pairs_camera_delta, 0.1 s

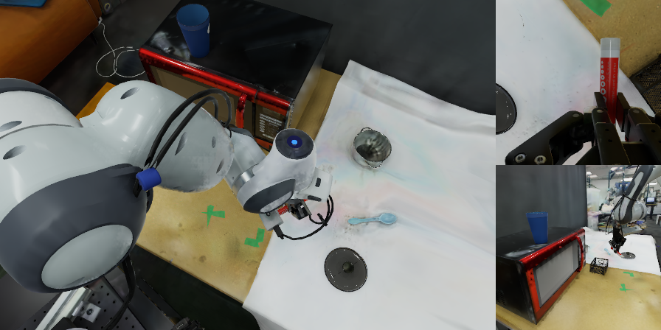R 116 113 878, 9 44 89, -43 -79 44, 16. Camera 955, 0 -45 -89

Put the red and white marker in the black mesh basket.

position x=-11 y=-67 z=+24 rotation rx=+5.0 ry=+11.0 rz=+1.0 grip=-16
